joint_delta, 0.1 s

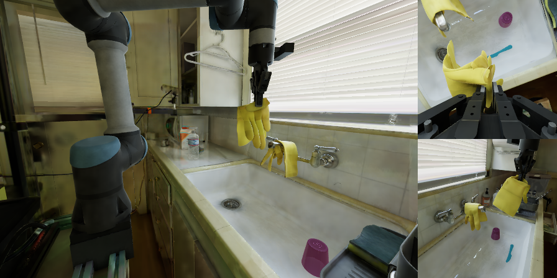R joints -212 -95 94 -89 -90 -8, 460 -128 360, 0 0 -100, -41 -91 0, 8. Camera 70 -549 338, 45 88 -18, 89 -45 1

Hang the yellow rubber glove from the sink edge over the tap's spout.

R545539425535499544492
